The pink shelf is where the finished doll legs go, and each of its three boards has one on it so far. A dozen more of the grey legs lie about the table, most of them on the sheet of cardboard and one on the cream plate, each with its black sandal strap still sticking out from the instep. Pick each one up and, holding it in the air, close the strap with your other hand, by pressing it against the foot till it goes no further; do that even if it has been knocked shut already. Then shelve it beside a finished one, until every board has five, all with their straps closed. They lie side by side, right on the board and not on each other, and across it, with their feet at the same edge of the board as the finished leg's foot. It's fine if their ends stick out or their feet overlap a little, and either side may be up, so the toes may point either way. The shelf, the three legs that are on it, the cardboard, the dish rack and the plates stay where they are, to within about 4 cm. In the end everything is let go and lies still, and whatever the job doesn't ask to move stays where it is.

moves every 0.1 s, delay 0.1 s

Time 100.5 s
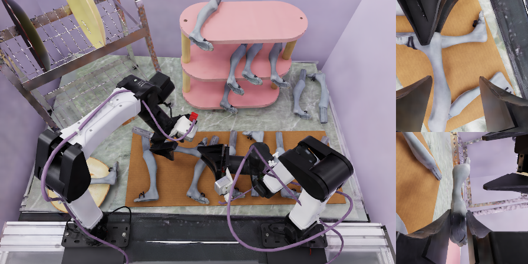C559 R510703359401505512497402520021 L494691355561574470461496408067

R526481509506508503490 L475480504503486512500
R519465512507507506490 L476483503502483514500
R514470507504504505490 L477489506504485514500
R511474508500504504490 L480492508504485515494
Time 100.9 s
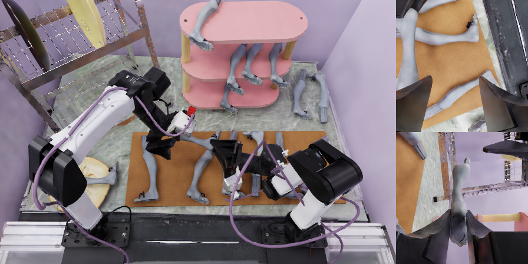C559 R518696363403499522503400508021 L491684352561574472468491406067

R509478511496504503490 L482494509504485515494
R509471514495504504490 L483495509505484515500
R508476513495504504490 L483495512506485514500
R508478512494504504490 L483495513507484513500
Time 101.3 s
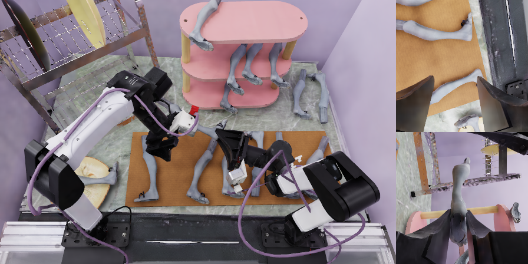C559 R521684366404490526510401500021 L491683349558577474477486404061

R508481512492504503490 L484496515507483513500
R510474514492505504490 L486497515506482514500
R509475513493505504490 L486498516507485513500
R509475512493506504490 L488501518507484513495
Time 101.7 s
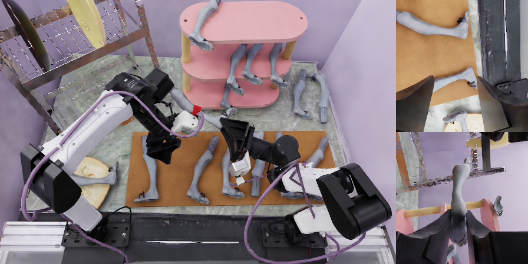C559 R523673369406484529516401497021 L490681346555580477486481403061

R509478513491506504490 L489502520507482513495
R511473514491507504490 L491503521507481514500
R511478513492507504490 L491502523509483512500
R512478514491508504490 L494506527509482512500
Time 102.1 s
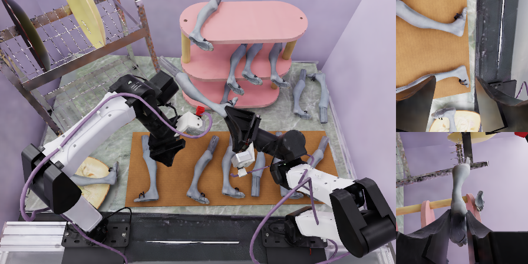C559 R526661371408477533522403493021 L490682344551583478497476403057

R513479516489509505490 L497509530509481513500
R515474519489510506490 L500513532509479514500
R514479517491509505490 L499513531509482513500
R516480520490511505490 L501518534508480514500
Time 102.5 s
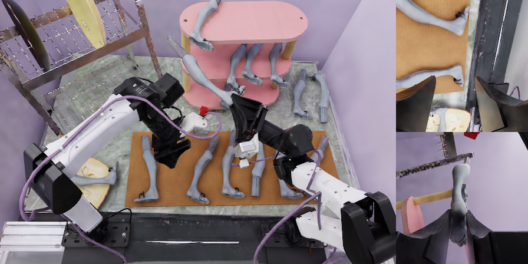C559 R529650373412472539527404492021 L492683344547586482509475404057

R518482524488512505490 L503521536508478515500
R520480525487513505490 L505523536508477515500
R525478529487516506490 L507525537508476516500
R528482532485517506490 L507525537509475515500
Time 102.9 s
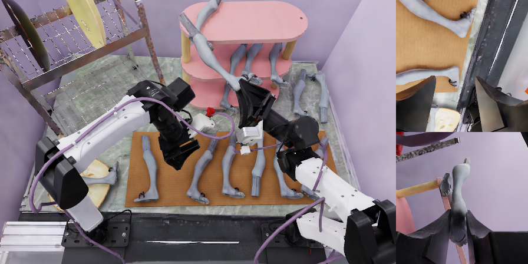C559 R533641378419468548532406491021 L495689345540590484523473406057

R527489533484517505490 L506523537509476515500
R531494536483518504490 L507522537510476514500
R533498537482518504490 L507522537510475514500
R532502536482517504490 L506520536511476513500
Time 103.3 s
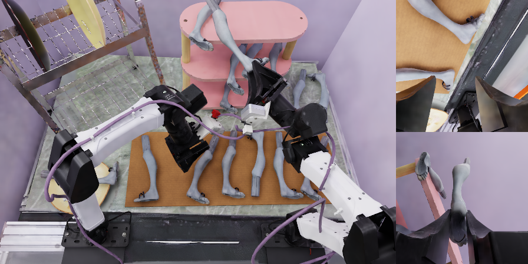C559 R541631386429466562536407490021 L499695346532594486540473412057

R533506538481518504490 L507520536511476513500
R533509539480518503490 L507521536512476513500
R531510536481517503490 L507520536512478512500
R534509536482517503490 L507522535512478512500
